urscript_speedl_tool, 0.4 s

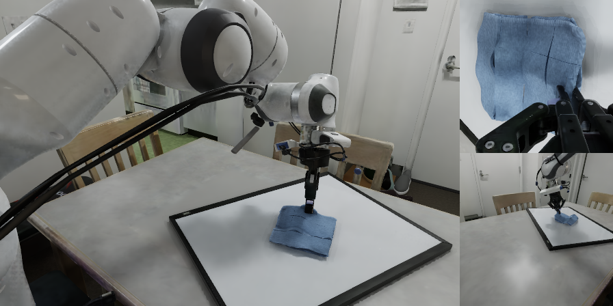R 212 481 701, -9 94 -34, 29 35 89, 9. Camera 537, 0 41 91, 100 0 0

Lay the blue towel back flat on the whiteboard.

speedl(in_tool([0.000, 0.032, 0.015, 0.00, -0.01, 0.00]), a=5)
rq_move(255)
